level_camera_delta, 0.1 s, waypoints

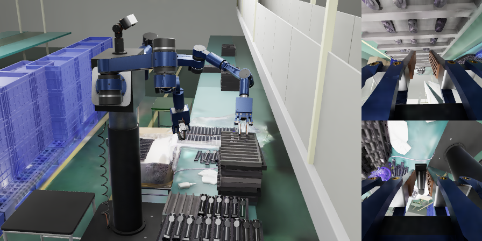R 5 702 1704, 6 90 44, -97 15 -18, 20. L 301 692 1730, -9 71 -70, 99 0 -13, 26. Camera 928, 0 34 94, 100 0 0

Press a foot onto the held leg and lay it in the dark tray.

R500500500500500500480 L498500506500501501501
